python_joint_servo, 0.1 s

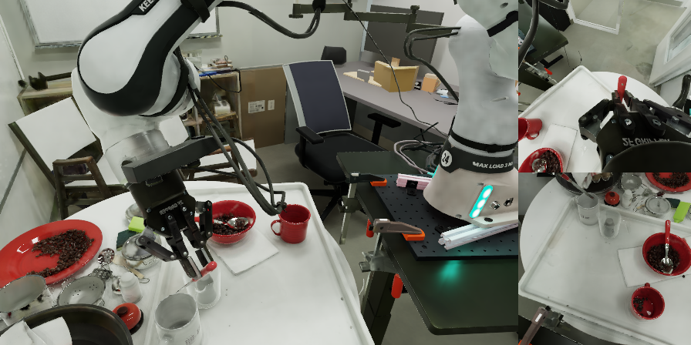R joints 10 42 -1 -93 34 106 37, 547 223 260, -45 45 -77, 70 71 0, 15. Camera 469 560 626, -3 -86 -51, -100 4 0
arm.servo_j([0.182, 0.730, -0.012, -1.629, 0.586, 1.858, 0.649])
arm.gripper.move(0.015)

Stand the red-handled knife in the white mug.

arm.servo_j([0.143, 0.851, 0.016, -1.477, 0.635, 1.771, 0.683])
arm.gripper.move(0.000)
